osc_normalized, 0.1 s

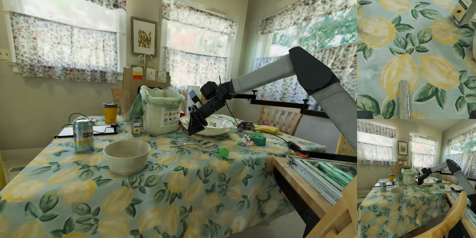R 480 -311 71, 75 4 -66, 22 -95 20, 29. Camera 445 349 276, 14 -97 -22, -99 -16 7

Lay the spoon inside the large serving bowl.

[0.000, 0.000, 0.000, 0.000, 0.000, 0.000, 0.16]
